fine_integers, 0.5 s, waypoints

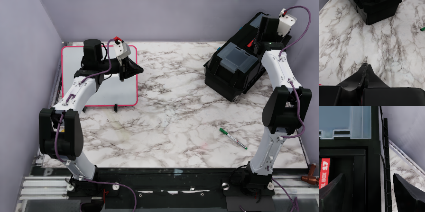R 549 -434 220, 65 -62 -43, -69 -72 0, 69. L 407 121 236, 28 -95 -17, -96 -28 2, 2. Camera -157 43 956, 48 0 -88, 0 -100 0
54913,-43423,22004,21985,-8821,13863,6912,40696,12101,23630,15695,-11492,12960,151

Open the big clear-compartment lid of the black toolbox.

55205,-43536,20253,22118,-8561,13778,2988,40696,12102,23630,15696,-11491,12960,32
